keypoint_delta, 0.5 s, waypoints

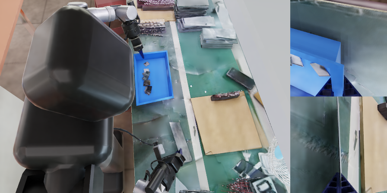R 166 904 150, 45 56 70, 66 -74 16, 2. L -15 919 709, 27 90 -33, -15 38 91, 12. Camera 948, 0 90 43, 100 0 0

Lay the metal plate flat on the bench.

R501500500502497501496504500 L499503498500495491496504512
